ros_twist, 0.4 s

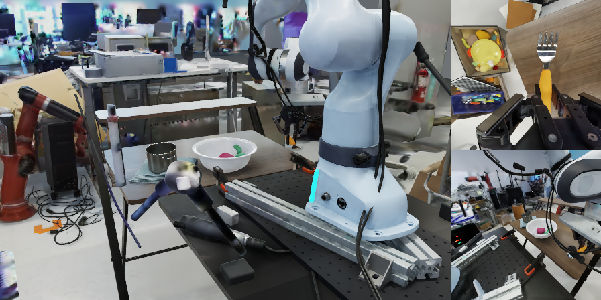R 514 -212 57, 0 1 -100, 31 95 0, 20. Camera -597 546 493, 86 -39 -33, -41 -91 0

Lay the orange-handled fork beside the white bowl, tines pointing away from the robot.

twist: {linear: {x: 0.000, y: -0.001, z: 0.001}, angular: {x: 0.00, y: 0.02, z: -1.53}}
gripper: {position: 0.000}
